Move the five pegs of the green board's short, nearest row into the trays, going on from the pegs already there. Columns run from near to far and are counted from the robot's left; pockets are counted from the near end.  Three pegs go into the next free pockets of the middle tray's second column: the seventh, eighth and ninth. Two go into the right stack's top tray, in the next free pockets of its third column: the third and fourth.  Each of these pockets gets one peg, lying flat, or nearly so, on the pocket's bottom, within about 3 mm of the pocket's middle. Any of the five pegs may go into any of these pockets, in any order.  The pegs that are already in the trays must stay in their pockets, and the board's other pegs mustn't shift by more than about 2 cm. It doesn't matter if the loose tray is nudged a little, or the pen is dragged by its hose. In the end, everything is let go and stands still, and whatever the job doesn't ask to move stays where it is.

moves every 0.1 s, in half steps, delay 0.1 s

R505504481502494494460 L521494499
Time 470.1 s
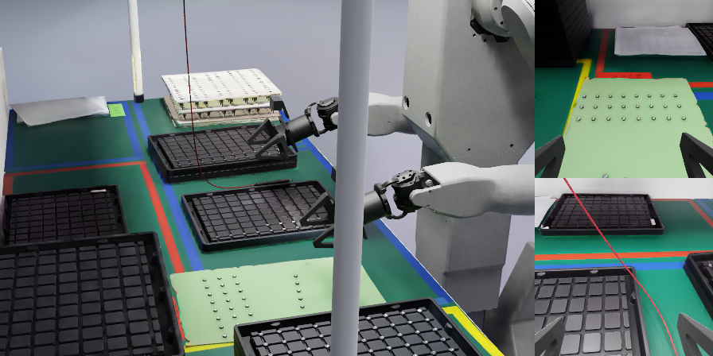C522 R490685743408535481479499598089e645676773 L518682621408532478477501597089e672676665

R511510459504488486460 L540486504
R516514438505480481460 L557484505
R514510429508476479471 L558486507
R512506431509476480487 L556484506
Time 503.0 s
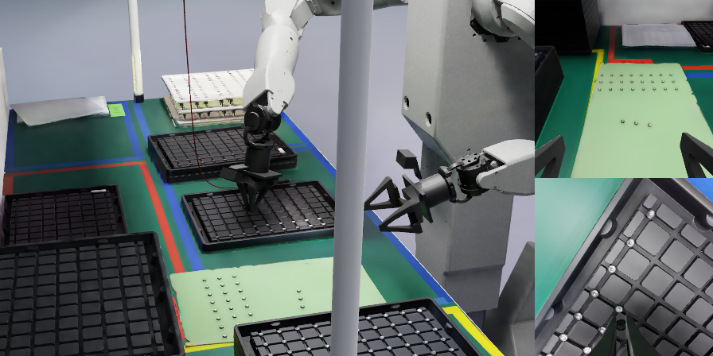C522 R488705695485598484423498563007e513619804 L549674622408532478477501597089e701656672

R495530503
R495528495
R496520491
R496516491
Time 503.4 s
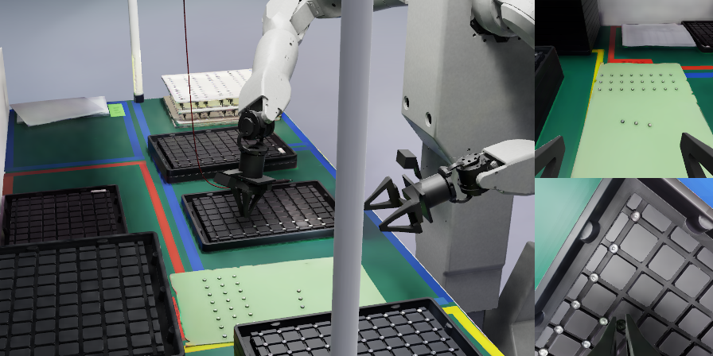C522 R486709696485598485423499564007e514621804 L549674622408532478477501597089e701656672

R500516492
R500516494e506518493
R500516492e506520493
R504518493
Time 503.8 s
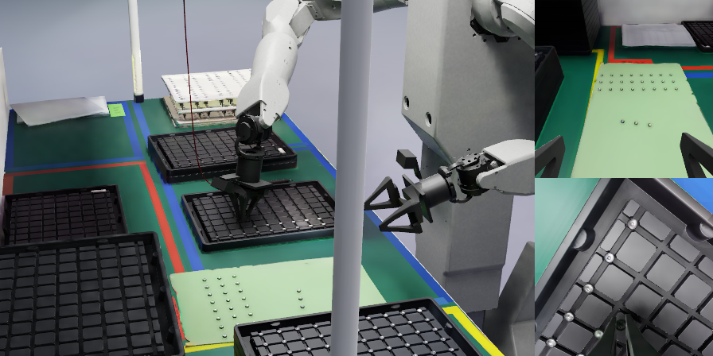C522 R484711695485598485423498564007e514623803 L549674622408532478477501597089e701656672

R503512495
R504506493
R503502495
R505502495
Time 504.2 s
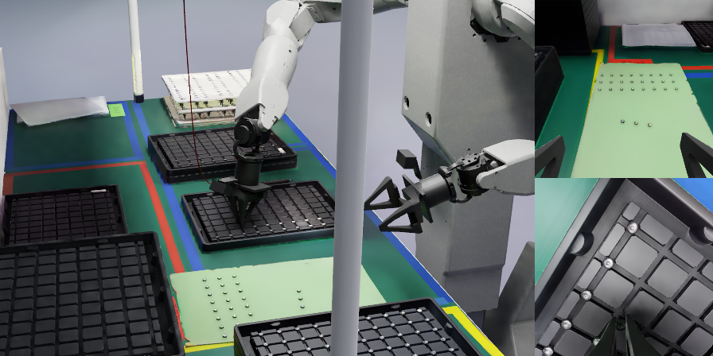C522 R484713695486598485423499564007e515624802 L549674622408532478477501597089e701656672

R505502495
R505502495
R505502497
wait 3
R500506500
R498510499
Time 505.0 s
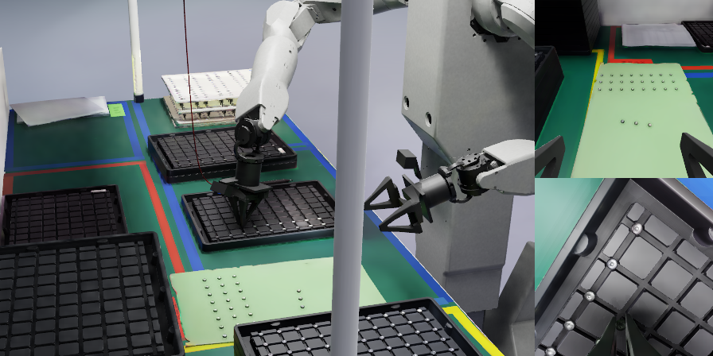C522 R484713694486598484423499563007e515625802 L549674622408532478477501597089e701656672

R498510499
R499504498
hold
hold
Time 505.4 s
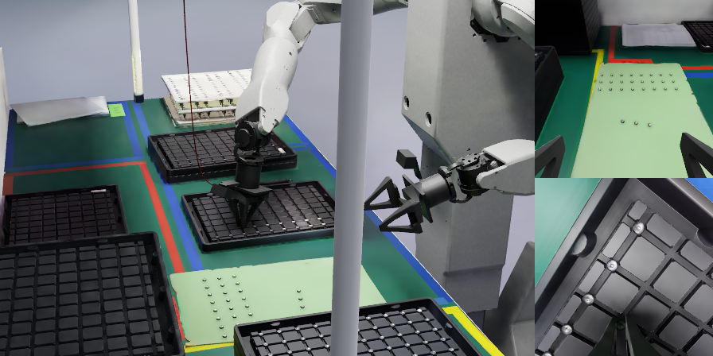C522 R484715694486598485423499563007e515625802 L549674622408532478477501597089e701656672

hold
hold
R498500499
R496500501
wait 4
R500500500500502500519
R500500500500502500519
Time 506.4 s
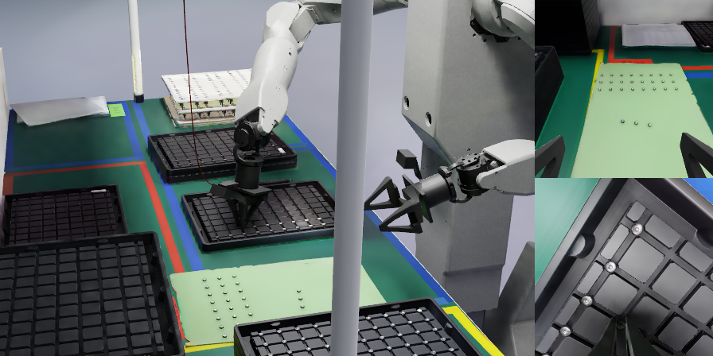C522 R484715694486598485423499563010e515625801 L549674622408532478477501597089e701656672

R500500500500500500514
hold
hold
hold
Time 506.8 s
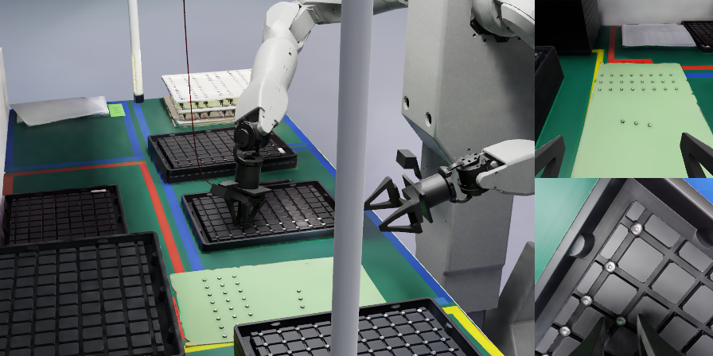C522 R484715694486598485423499563025e515625801 L549674622408532478477501597089e701656672

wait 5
R501486498
R501472496
R510460478
R517452457498496499500
R524464440
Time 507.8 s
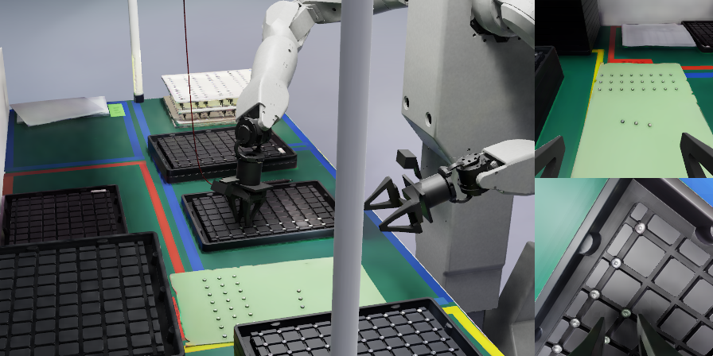C522 R485711693486598486423499564025e514625800 L549674622408532478477501597089e701656672

R533482428500494500500
R539496421500494500500
R542502420498494499500
R540506426498494499500e480502435
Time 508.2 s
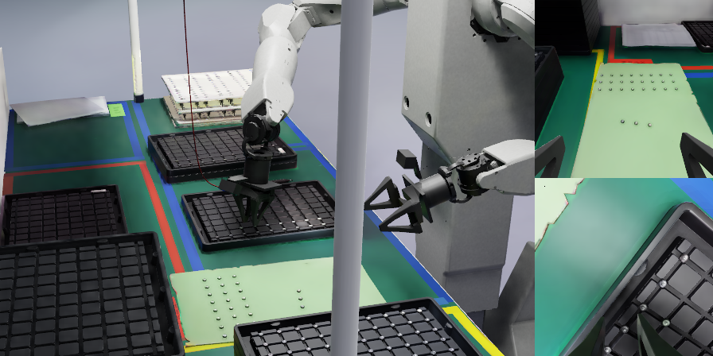C522 R490706680487598484421499561025e511625792 L549674622408532478477501597089e701656672

R537508431e480498433
R533504428500494500500
R525494420
R531496421499496502500
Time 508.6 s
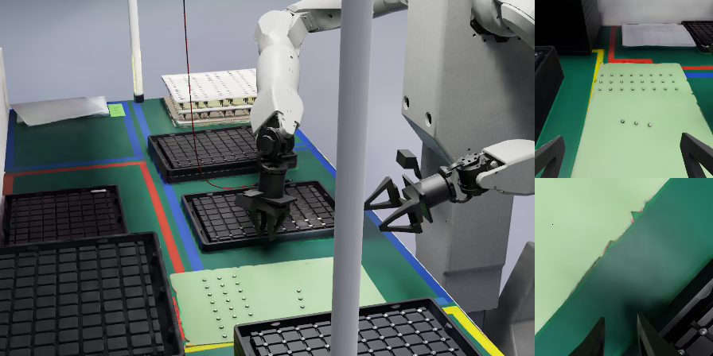C522 R498709669489598485419500559025e509627781 L549674622408532478477501597089e701656672

R538504427500496500500
R538504425498494499500
R538506427e498504429
R538508427500496500500e498504427
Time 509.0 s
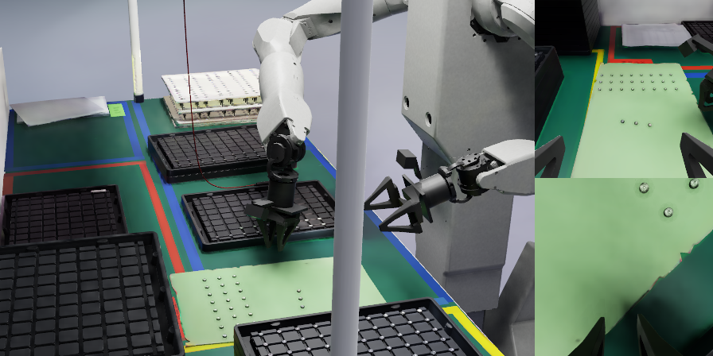C522 R504709653488598483418500557025e508629767 L549674622408532478477501597089e701656672

R538506427
R534502424500494500500
R533504428
R522504454
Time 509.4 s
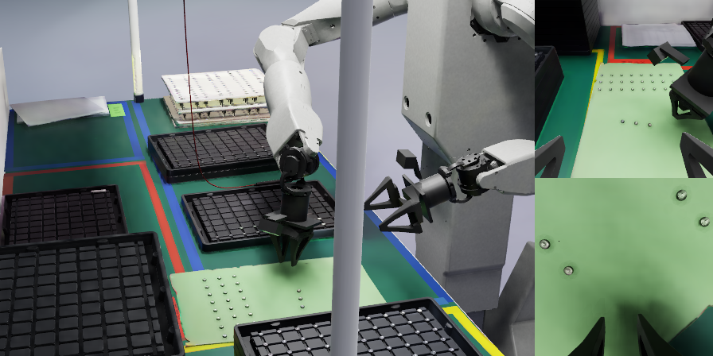C522 R510710640488598483416499555025e509631754 L549674622408532478477501597089e701656672

R520512464
R514520471
R512522470
R516516471
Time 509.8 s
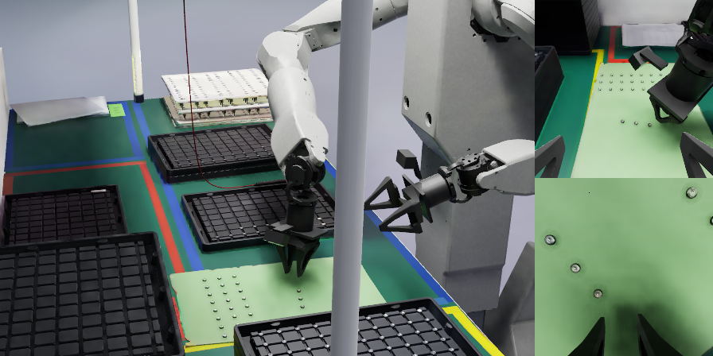C522 R512712633488598484416499555025e511632746 L549674622408532478477501597089e701656672

R512516478
R507518487
R504518493
R500518494
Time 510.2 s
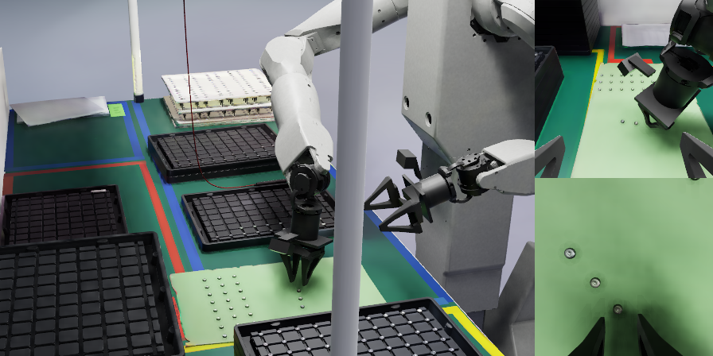C522 R515715629489598483416500554025e513634742 L549674622408532478477501597089e701656672

R500516494
R504516491
R506514491
R505508495
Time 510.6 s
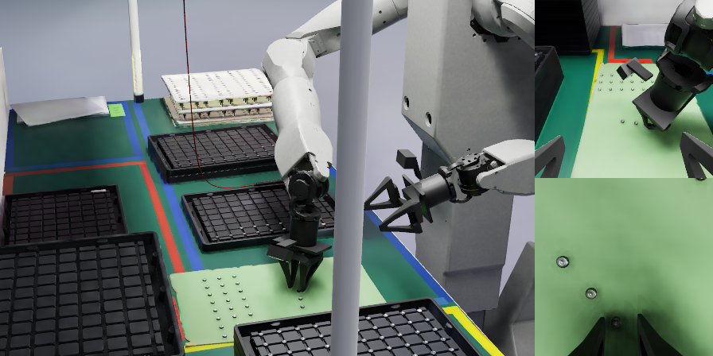C522 R514718628489598483416499554025e514635741 L549674622408532478477501597089e701656672

R502504499
hold
hold
R500502500500500500480
R500502500500500500480
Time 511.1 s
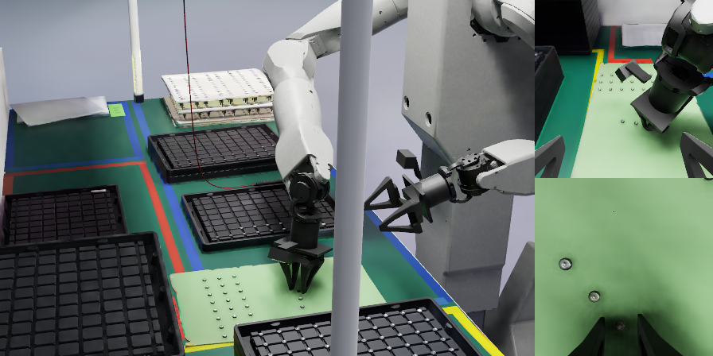C522 R515718627489598483416500554021e514635740 L549674622408532478477501597089e701656672

R500498500499500502490
R499494502
R499496502
hold
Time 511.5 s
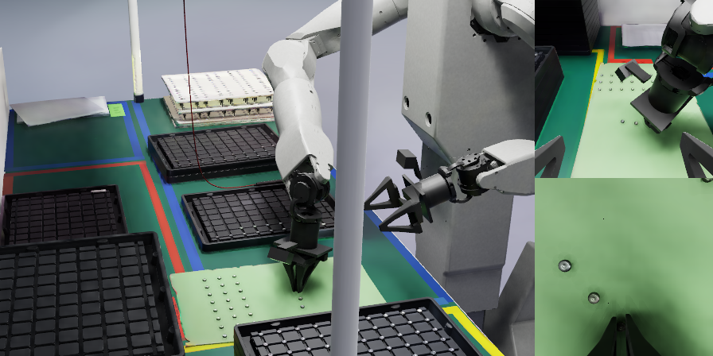C522 R514718627488598483416499554007e514635740 L549674622408532478477501597089e701656672

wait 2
R500484500
R499470502
R490460524
R472450542500502500500
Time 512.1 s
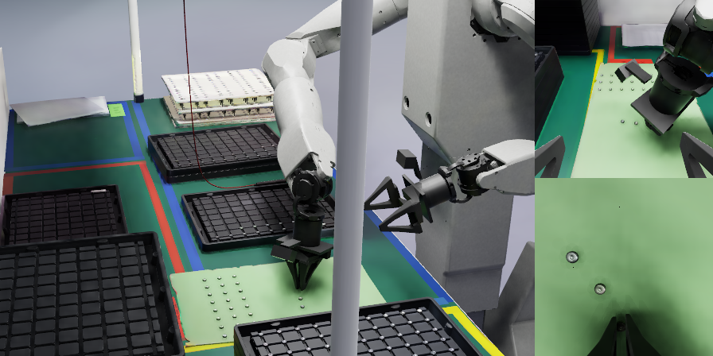C522 R516716628489598483416499554007e513635742 L549674622408532478477501597089e701656672

R457460563500506500500
R454476573500506500500
R455490577
R459494576502504501500
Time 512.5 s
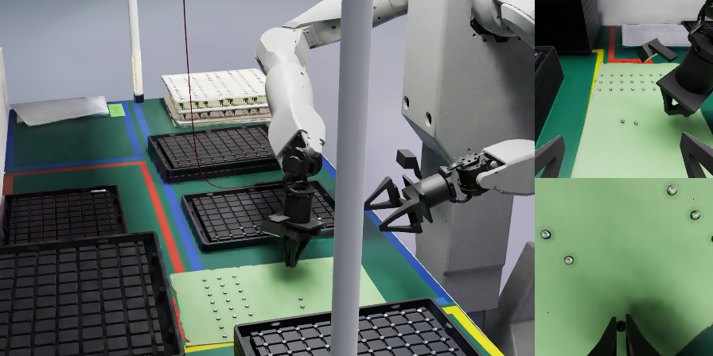C522 R510708638488598482417500556007e509630752 L549674622408532478477501597089e701656672

R464492575502504501500
R465490571500504500500
R463490571
R460492574502504501500
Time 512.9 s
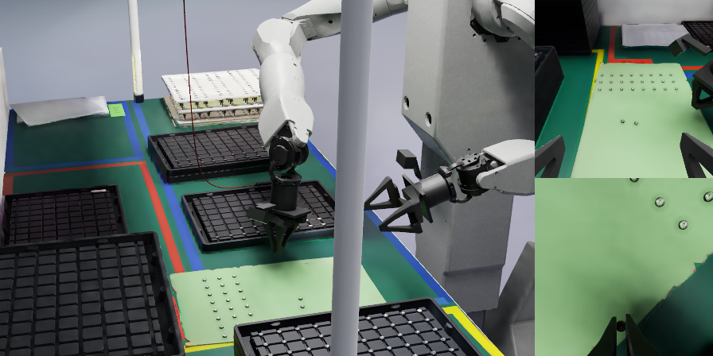C522 R504708652488598483419500558007e507628765 L549674622408532478477501597089e701656672

R459492576502506501500
R462492573
R464492573500504500500
R461492577
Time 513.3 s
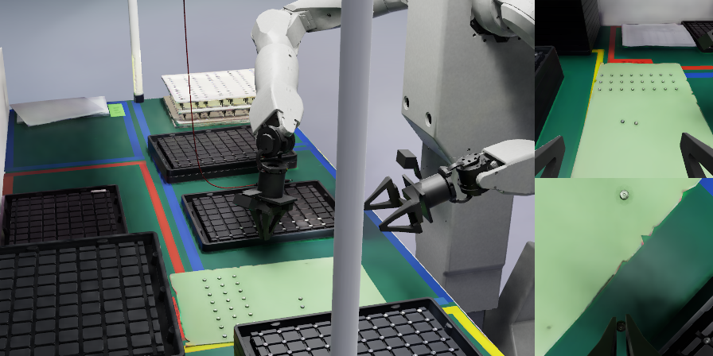C522 R497706665487598484420500560007e507625778 L549674622408532478477501597089e701656672

R464492575500504500500
R462492575502506501500
R462492575
R462492573500504500500
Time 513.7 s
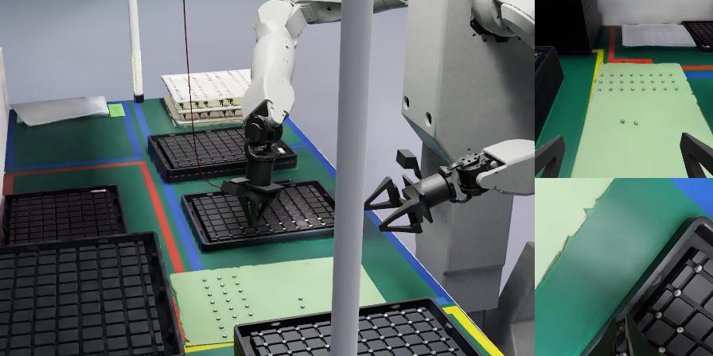C522 R490705678487598484422500563007e509621790 L549674622408532478477501597089e701656672

R462492573
R459506564
R460516550e517506531
R471518532e514514518
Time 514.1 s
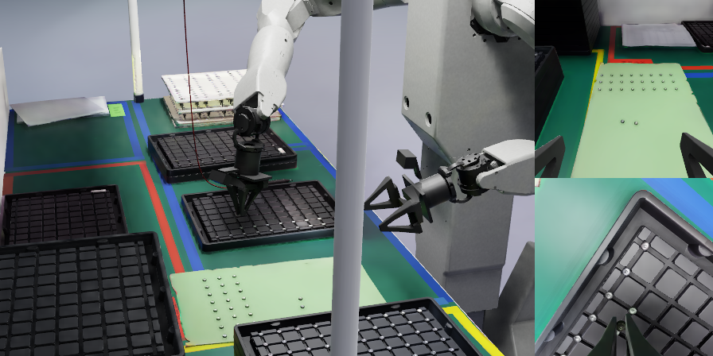C522 R483705690486598484423499563007e511619799 L549674622408532478477501597089e701656672

R484524514
R490528506
R492526498
R493520494
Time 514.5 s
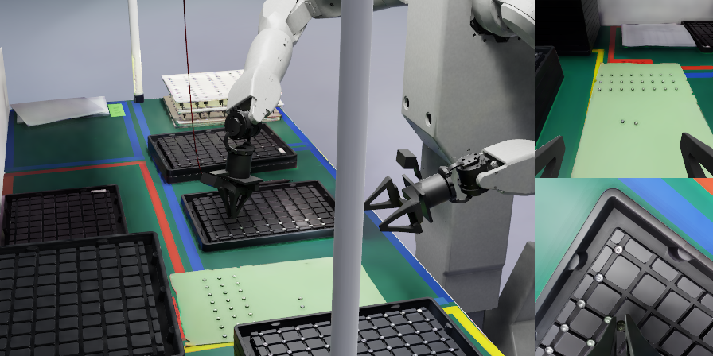C522 R478708693486598484423499564007e512620801 L549674622408532478477501597089e701656672

R496514493
R497514495
R497514497
R497514497
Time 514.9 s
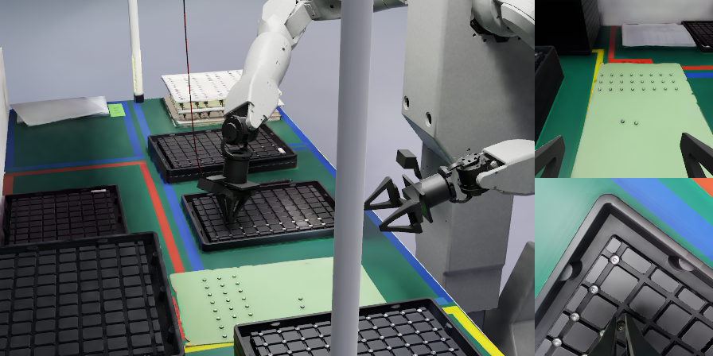C522 R477711692486598484423499563007e512622799 L549674622408532478477501597089e701656672

R497514495e506518493
R499508496e505516495
R504508499
R506506502
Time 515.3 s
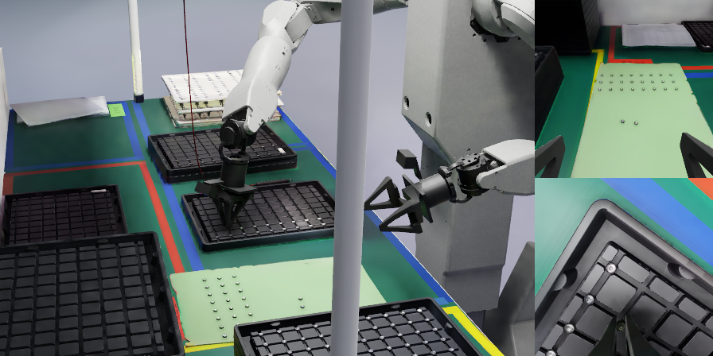C522 R476713692486598484423499564007e513624798 L549674622408532478477501597089e701656672

hold
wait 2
R497502497
R495506497
R495506497
